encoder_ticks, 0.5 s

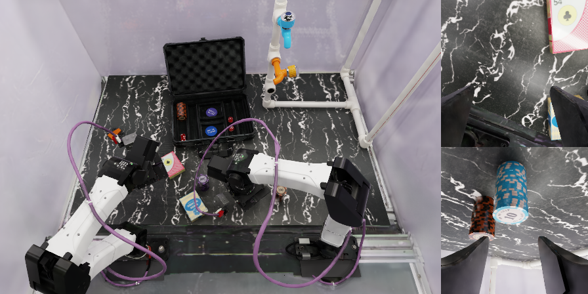R joints 64 99 75 -71 11 -61, 178 -84 99, 15 -16 -98, 81 59 2, 57. L joints -22 54 47 -58 -24 -43, 195 276 127, 49 23 -84, 44 -90 0, 88. Camera -177 18 954, 51 2 -86, 0 -100 -2
2778,3176,2901,1244,2178,1350,57,1800,2666,2578,1386,1778,1564,88

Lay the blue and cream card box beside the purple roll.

2659,3123,2895,1202,2121,1500,58,1566,2759,2621,1295,1709,1281,88
